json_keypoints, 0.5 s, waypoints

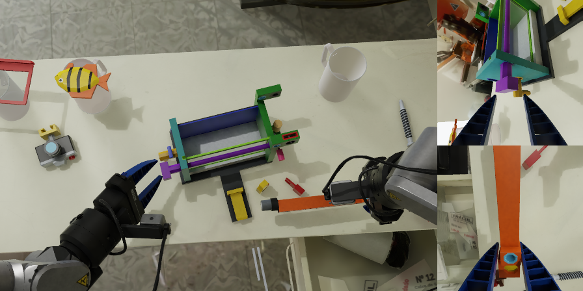R 343 -268 68, 4 5 -100, 99 13 5, 31. L 382 169 89, 76 -52 -39, -54 -17 -83, 40. Camera 138 31 1125, 28 1 -96, 2 -100 0
{"right": {"points": [337.8, -273.9, 187.3, 317.7, -271.3, 66.2, 368.4, -264.9, 68.8]}, "left": {"points": [290.6, 231.1, 135.6, 365.4, 163.7, 63.8, 398.0, 173.7, 113.6]}}

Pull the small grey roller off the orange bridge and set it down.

{"right": {"points": [375.7, -282.6, 241.4, 399.9, -246.4, 128.4, 428.8, -242.6, 140.2]}, "left": {"points": [309.8, 196.9, 223.0, 350.5, 100.4, 156.8, 392.4, 107.2, 201.3]}}
